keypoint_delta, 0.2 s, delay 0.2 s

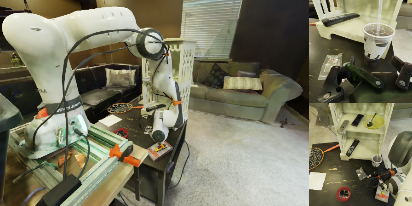R 82 553 820, 17 40 90, 98 -1 -18, 85. Camera 674, 0 41 91, 100 0 0

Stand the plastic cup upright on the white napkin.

R507513498513493508518495489
